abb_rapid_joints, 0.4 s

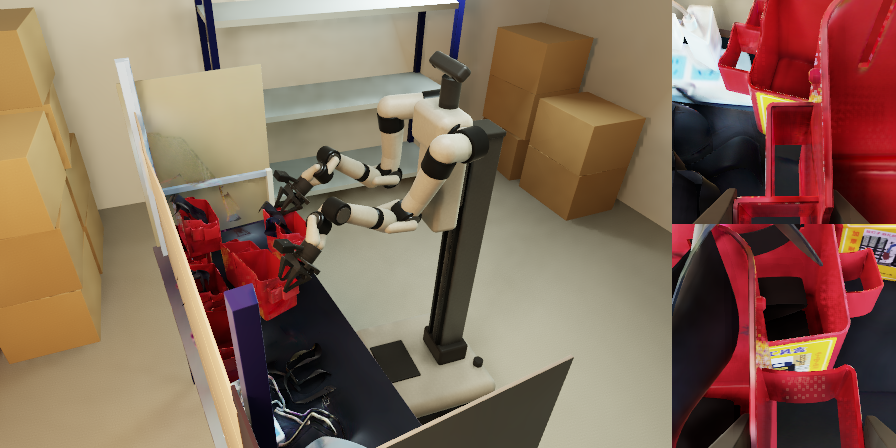R joints 10 9 -12 -138 9 75 9, 544 -116 231, 77 12 -63, 17 -98 3, 40. L joints 0 -19 10 -119 -24 71 -3, 617 265 240, 71 27 -65, 35 -94 0, 31. Torso joints 684. Base. Camera 790 1262 1124, -25 -79 -56, -95 31 0
T_ROB_R: MoveAbsJ [9.7,9.0,-11.8,-138.4,8.8,74.6,8.5], vmax, fine, tool0;
T_ROB_R: g_MoveTo 39.6;
T_ROB_L: MoveAbsJ [-0.5,-19.3,10.1,-119.4,-24.5,71.0,-2.5], vmax, fine, tool0;
T_ROB_L: g_MoveTo 31.3;
Set_torso [683.6];
Set_base [0.0,0.0,0.0];

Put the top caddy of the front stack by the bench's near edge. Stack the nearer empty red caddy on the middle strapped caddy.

T_ROB_R: MoveAbsJ [15.3,8.1,-17.5,-136.4,5.3,68.0,11.4], vmax, fine, tool0;
T_ROB_R: g_MoveTo 0.0;
T_ROB_L: MoveAbsJ [-3.1,-18.6,9.4,-120.4,-24.7,74.7,-3.2], vmax, fine, tool0;
T_ROB_L: g_MoveTo 0.0;
Set_base [-0.1,-0.1,0.0];
